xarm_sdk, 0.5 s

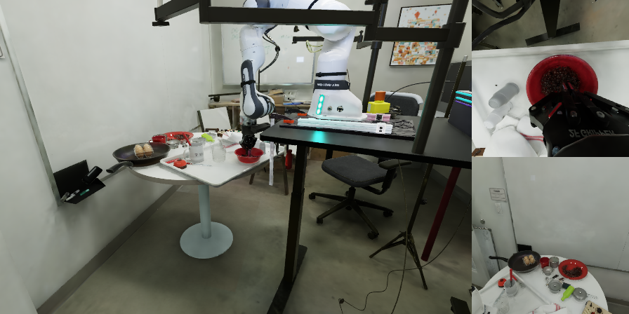R 381 -36 53, -1 -1 -100, 23 97 -1, 4. Camera -173 1008 473, 49 -80 -35, -86 -52 -1
arm.set_servo_cartesian([381.4, -35.8, 52.6, -179.5, -0.3, 166.8])
arm.set_gripper_position(36)

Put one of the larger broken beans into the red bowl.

arm.set_servo_cartesian([385.0, -36.6, 51.4, -179.9, -0.2, 167.4])
arm.set_gripper_position(0)
